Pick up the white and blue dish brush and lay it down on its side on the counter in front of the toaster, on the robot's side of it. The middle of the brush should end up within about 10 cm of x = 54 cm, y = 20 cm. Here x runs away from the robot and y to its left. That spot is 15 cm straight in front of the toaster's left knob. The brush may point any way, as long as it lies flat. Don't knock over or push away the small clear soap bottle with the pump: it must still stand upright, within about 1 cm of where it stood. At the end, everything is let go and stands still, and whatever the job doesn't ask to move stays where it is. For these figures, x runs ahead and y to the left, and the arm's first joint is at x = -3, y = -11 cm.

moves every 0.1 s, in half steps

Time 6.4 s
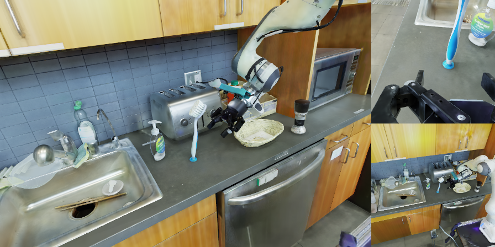C525 R518596430426553459450498587086e609474387

R485490509491506504500
R484486508493504504500
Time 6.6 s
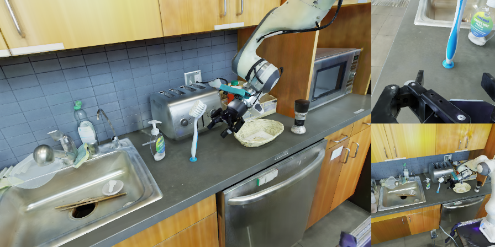C525 R518596431426553459451499587086e609474387

R486484507493504504500
R486486505495504505500
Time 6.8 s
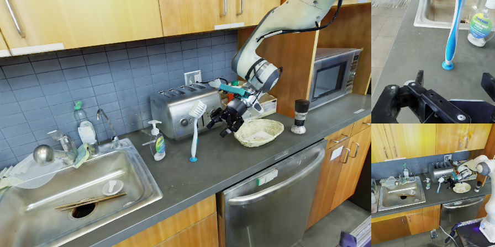C525 R517595431425552458451499587086e609474388

R490490506495504505500
R493494502
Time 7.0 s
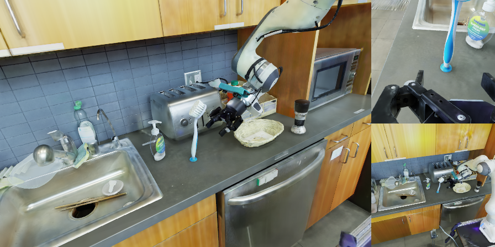C525 R516594431425551458452500588086e609475388

hold
hold
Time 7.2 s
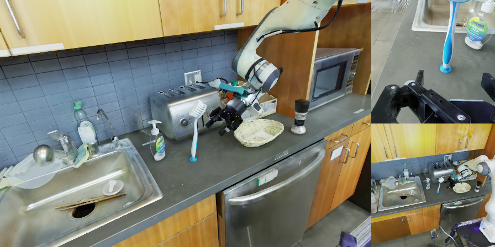C525 R516594431424550458452500588086e609475388

hold
hold
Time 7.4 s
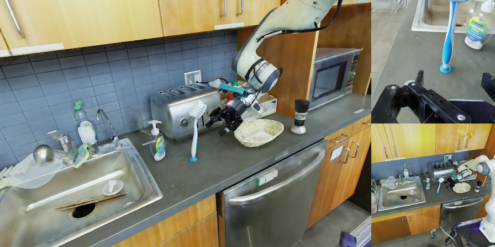C525 R516594431424549458452500588086e609475388

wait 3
R485502492500500498494
R467504483500500498494
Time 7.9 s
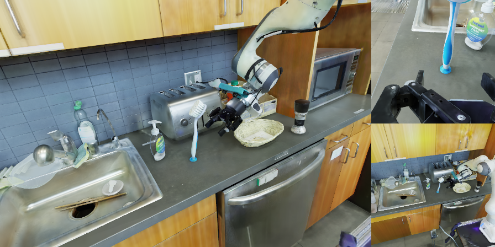C525 R515594431424549458452501588083e609475388

R447506474502500499487
R437510470502500499492
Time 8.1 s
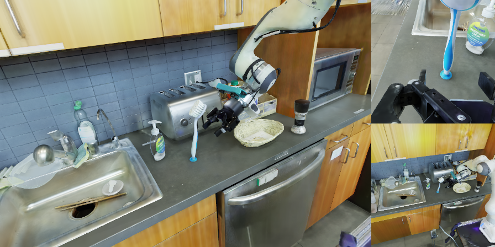C525 R511593429423548458452501588077e608475388

R439514472503500497493
R457514481
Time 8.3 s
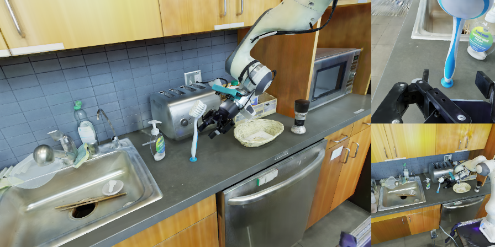C525 R507593426423548457452501587073e606476387

R466514487503502495495
R473512493503502497495
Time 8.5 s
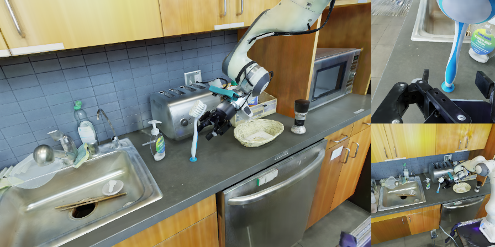C525 R504594425423548457451501587070e605476387

R473512493503502497495
R475512494
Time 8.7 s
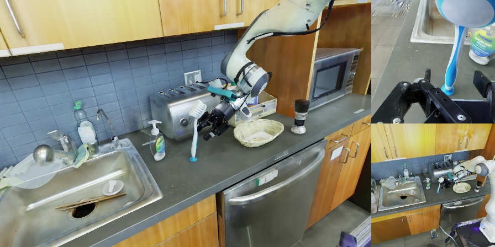C525 R503594424423547457452501587068e605477387

R477512494505502495500
R483512496505502495500
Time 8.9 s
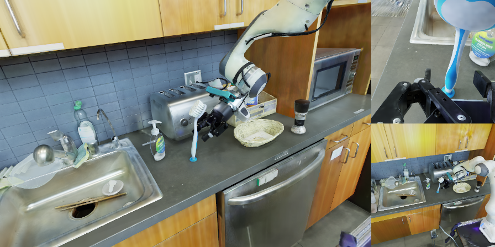C525 R502594423423548457452501587068e604477387

R483510496505502495500
R483510496
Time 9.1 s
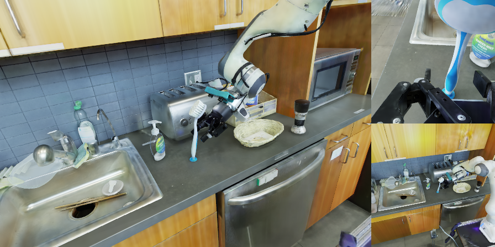C525 R500594423423548457452501588068e604477386

R481510495
R484510496
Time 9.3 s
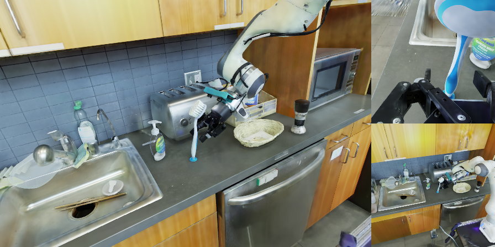C525 R499594422423548457452501588068e603477386

R490510500503502497460
R493512502503502497460
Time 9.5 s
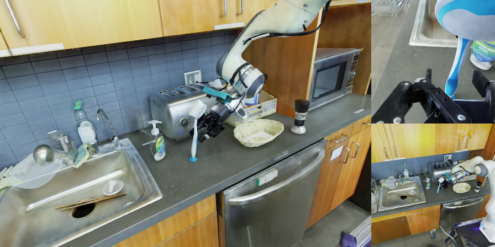C525 R498594422423548457452501588065e603477386

R495512503503502497460
R497510503503502497460
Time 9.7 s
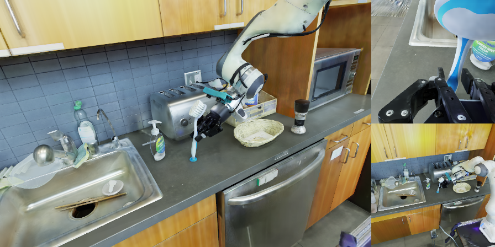C525 R498594422423548457452501588028e603477386

R497510503503502497467
R498508501503500497476
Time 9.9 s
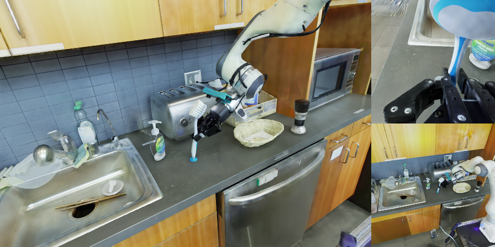C525 R498594422423548458452501588019e603477386

R498508500503500497481
R500508500503500497481
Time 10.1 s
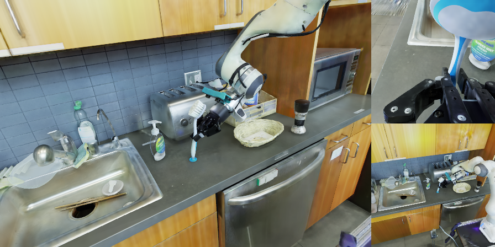C525 R498594422423549458452500588019e602477386

R502508500503500497481
R504508499
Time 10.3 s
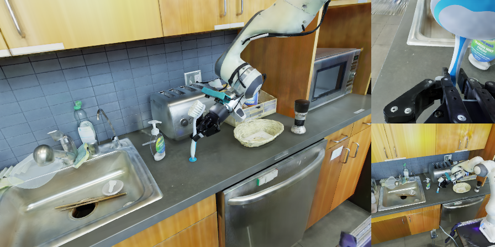C525 R497594422423549459452500588019e602477386

R506508500
R506508500
R506508500
R506508500
R506508500
R506508500
R506508500
R506508500
R506508500
R506508500
R506508500
R506504500504498491490
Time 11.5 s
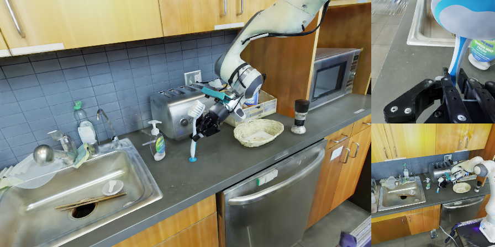C525 R497594422423549459453500588019e602477386

R508498500508498484490
R511494499516496471490
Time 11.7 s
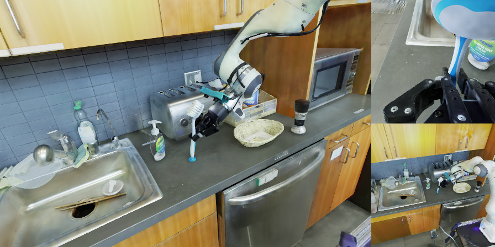C525 R496594422424551459453501588019e601477385

R515490498522494460490
R519488497529492452490
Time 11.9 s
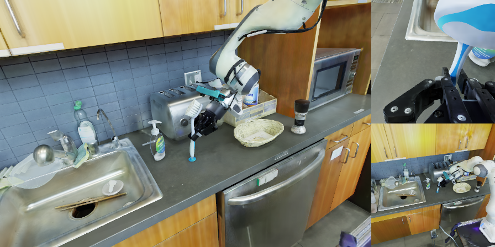C525 R496594423430560461452501588019e600475382

R524486494532492448490
R528484495532490448490
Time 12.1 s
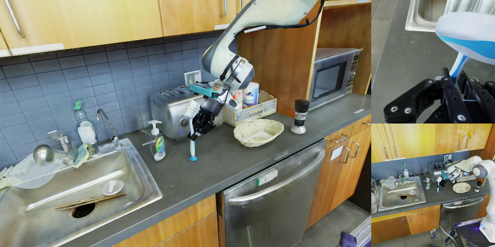C525 R496594422437569464451501587019e598474378

R532484496531492450490
R534486496529492450490
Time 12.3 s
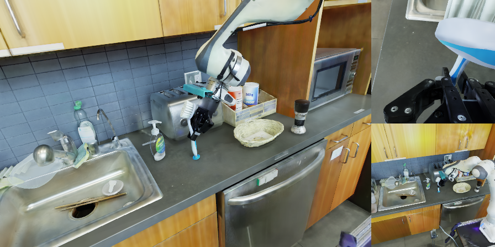C525 R496594422450581471449500586018e596472373

R534488496529492452490
R534490496529492452490
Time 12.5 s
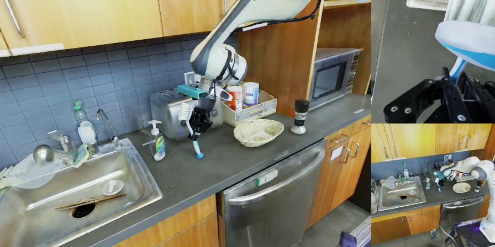C525 R497594421461589476448500585018e594471369

R532492498531492452490
R531496501531492452490
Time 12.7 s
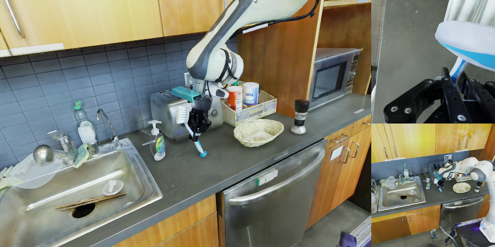C525 R498594421473595483447500585018e591471365

R531500501531492452490
R530508503529494452490
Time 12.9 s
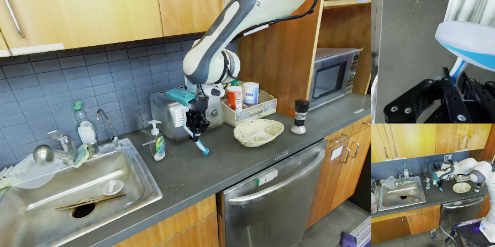C525 R498594420480597489446499584018e590470362

R532516506529494450490
R530526512530494448490
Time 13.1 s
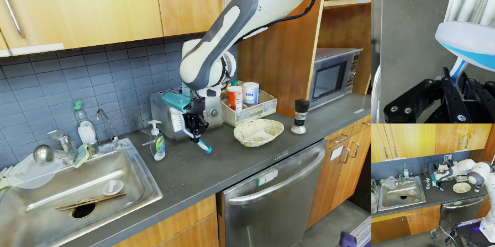C525 R500595419494600498444499583018e586472358

R529532516532494446490
R528538519532494446490
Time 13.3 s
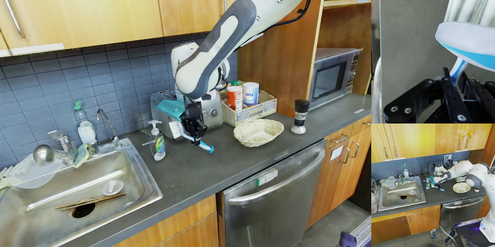C525 R500597418503600503443499582018e584474355

R527538523534494447490
R527542525536494447490
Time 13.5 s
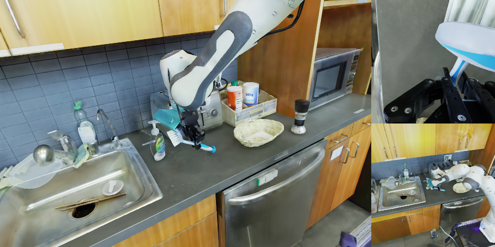C525 R501601417517598513441500581018e578479351

R528542530538496446490
R526542529535496451490
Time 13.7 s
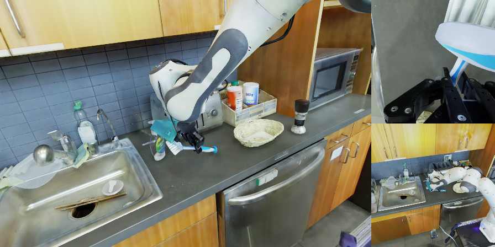C525 R501605417527594521440500580018e573485348

R523538533532498456490
R522532534526498463490
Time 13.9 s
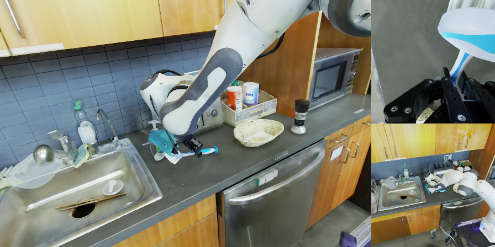C525 R501609416535590527439500579018e570491346

R526518535519500472490
R528512536513500481490
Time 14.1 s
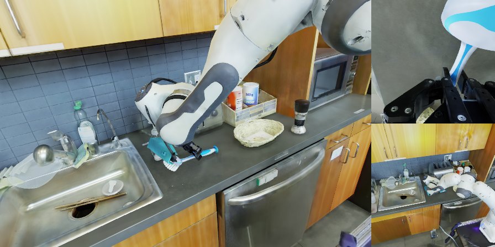C525 R501612416539587531438500579018e567495345

R529506534510502486490
R531504533507502487490
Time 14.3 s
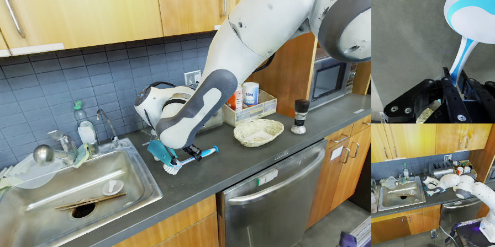C525 R501613417539586532438499578018e567497345

R530504530507502487490
R530506528507502487490
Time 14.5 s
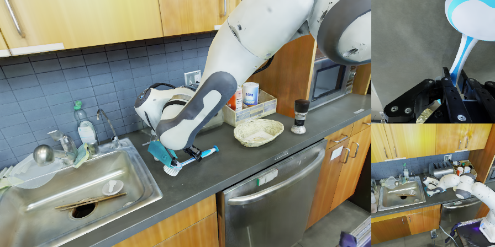C525 R501614417540586532438499578018e566498345

R530508528507502487490
R531506526505502489490
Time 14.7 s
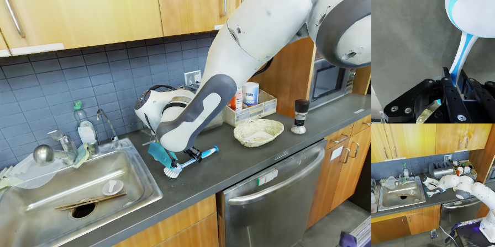C525 R501615417540586533438499578018e566499345

R529500526505504489490
R529500526505504489490
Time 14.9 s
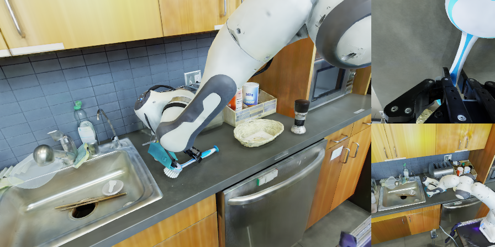C525 R501615417540585533438499578018e566499345

R529500526505504489490
R529500526505502489490
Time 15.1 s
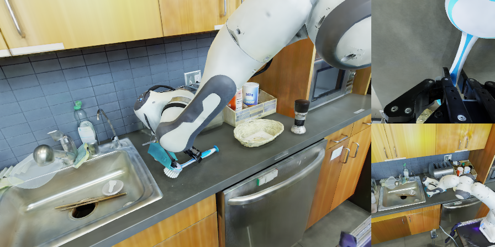C525 R501615418541585533438500578018e566499345

R529500526504502491490
R527500523504502491490
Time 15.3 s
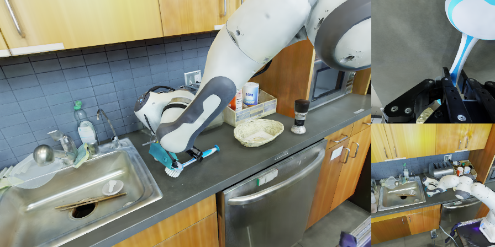C525 R502615419542584534438500579018e566499345

R520500517503502495490
R515500514
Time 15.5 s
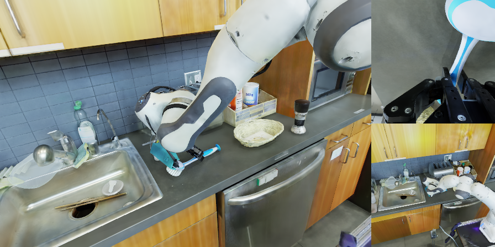C525 R503615420544583534438500579018e566500345

R510500509
R507500504
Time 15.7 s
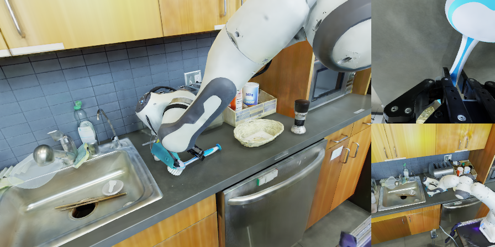C525 R504615420544583534439500579018e566500346

R506500501
hold
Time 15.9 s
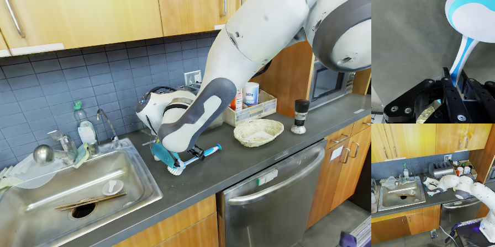C525 R504615421544583534439500579018e566500346

hold
hold
R502498499498500500532
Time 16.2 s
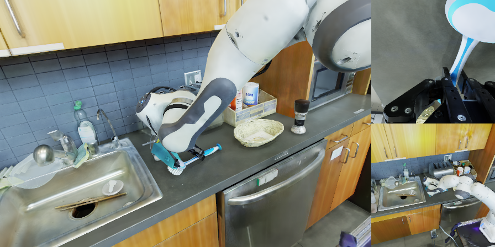C525 R504615421544583535439500579018e566500346

R502498499498500500532
R500494498498500500540
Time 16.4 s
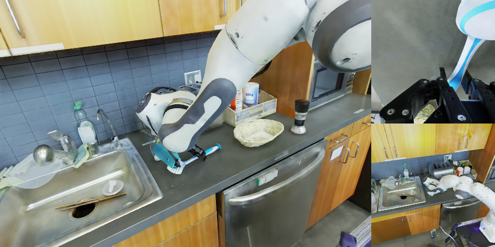C525 R505615421545582534439500579035e566500346

R499490498498500500531
R495474495500500502522
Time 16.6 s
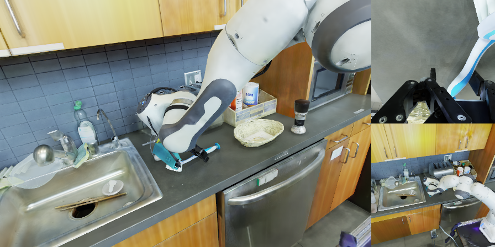C525 R505616421545582534439500579054e565500346

R495458495500500502509
R494430492500500502511
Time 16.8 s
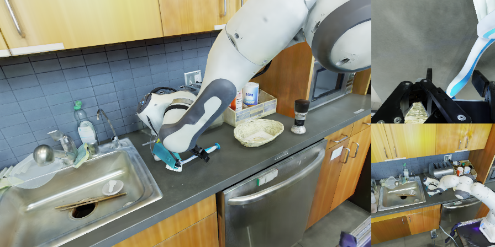C525 R505615422545582535439500579064e566500346

R496404491498500501508
R498378483498498501516
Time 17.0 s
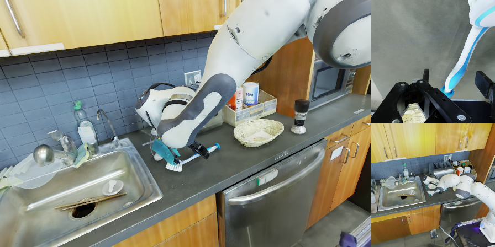C525 R505610422546582535440500580072e566498346

R501362478498498501509
R507366473496496501514
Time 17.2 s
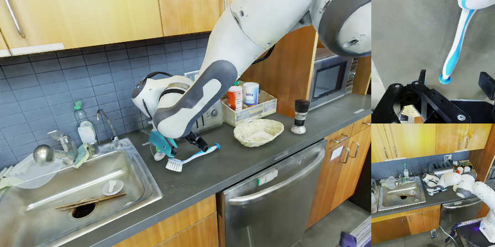C525 R504601422545582535440499580081e568494345

R512378468496496501506
R516416471494496500505
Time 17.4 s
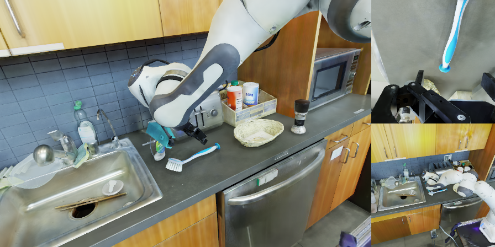C525 R504593421545582535441498581086e570490344

R517448475494494499500
R517474482494494499500
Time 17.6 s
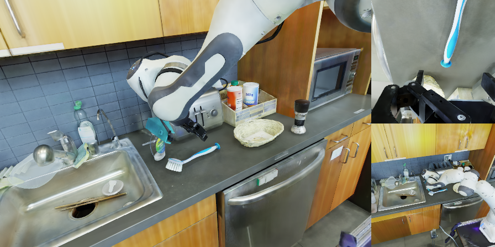C525 R504590420545582535441498581086e571487344

R514484487494494499500
R511486488496494499500
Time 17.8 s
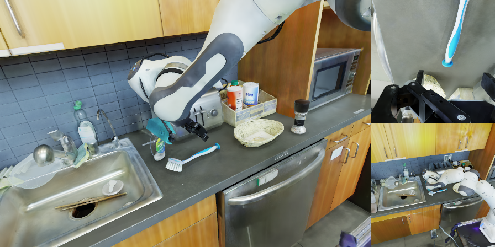C525 R505591420546582534441499581086e571487344

R507482487496494499500
R505482489496494501500
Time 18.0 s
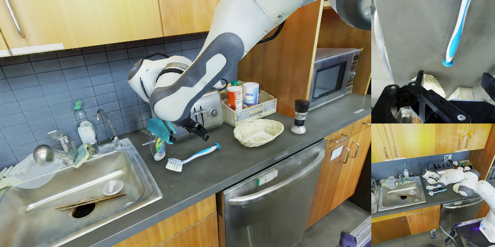C525 R505591420546582535440500580086e571487343

R502484490
R501490494
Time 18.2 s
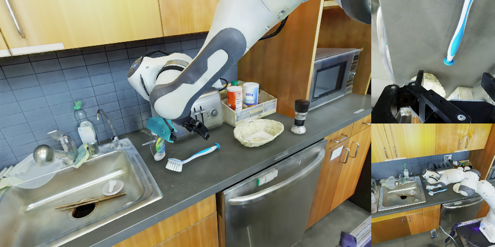C525 R506589418545582534439501579086e572485343

R500496498
hold
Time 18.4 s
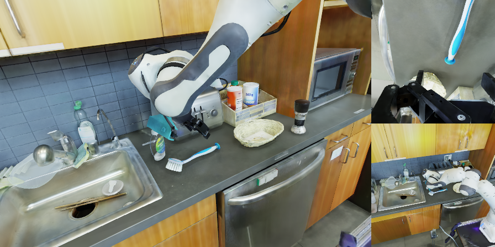C525 R506588418545583534439501579086e573484342

R497506503
R495508503
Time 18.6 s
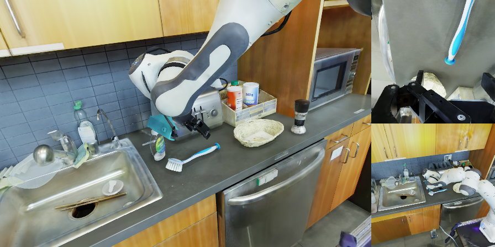C525 R506588418545583534439501579086e573484342

R495506503
R495504503
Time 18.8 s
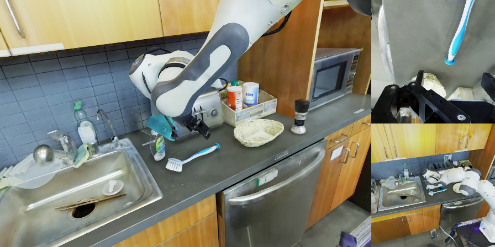C525 R506588418544583534439501579086e573484342

R495502503
R496502501
R496502501
R496502501
R496502501
R496502501
R496502501
R496502501
R496502501
R496502501
R498502501
